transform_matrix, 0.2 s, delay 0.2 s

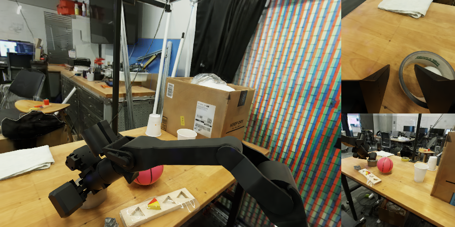R 548 249 49, 66 30 -69, 42 -91 -1, 44. Camera 109 368 412, 68 -67 -29, -67 -73 11
matrix: 0.631 0.416 0.655 0.548 0.284 -0.910 0.304 0.249 0.722 -0.006 -0.692 0.049; gripper: 0.044

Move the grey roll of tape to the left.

matrix: 0.632 0.416 0.654 0.551 0.287 -0.910 0.301 0.252 0.720 -0.002 -0.694 0.038; gripper: 0.025
